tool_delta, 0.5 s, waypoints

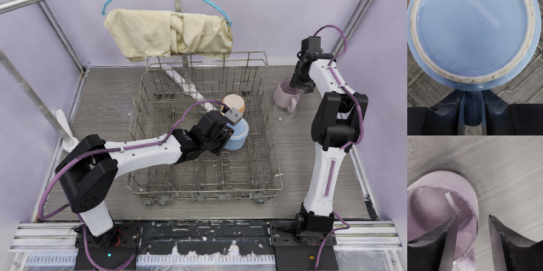R 381 768 654, 29 84 47, 91 -9 -41, 36. L 55 751 404, 53 65 55, 71 1 -70, 15. Camera 856, -1 87 50, 100 1 0

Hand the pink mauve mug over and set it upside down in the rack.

R494501511499498499500 L496499501501499501485
